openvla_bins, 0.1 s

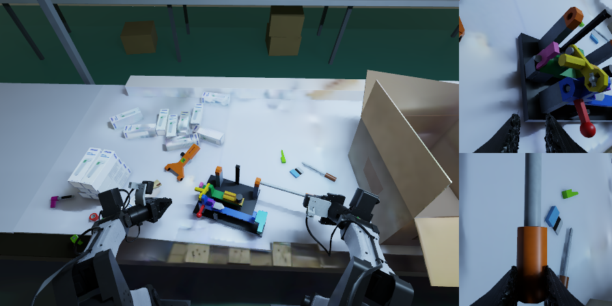R 307 165 832, -27 -20 94, 23 -96 -14, 20. L -218 170 821, 65 -21 73, 75 -3 -66, 21. Camera 872, -1 -62 -78

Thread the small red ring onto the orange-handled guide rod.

125 127 129 128 128 128 0 128 128 128 128 128 128 56
